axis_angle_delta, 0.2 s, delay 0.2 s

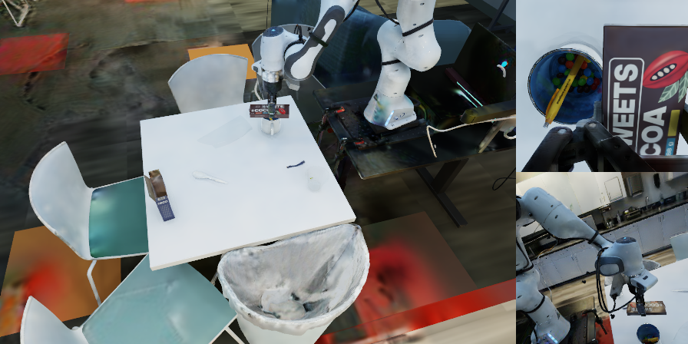R 476 -83 164, -3 1 -100, 32 95 -1, 64. Camera 815 933 1058, -17 -61 -77, -97 26 0

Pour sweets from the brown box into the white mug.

position: 2.0 0.9 -0.4; rotation: -0.27 -0.76 -0.59 1.5; gripper: 2.4
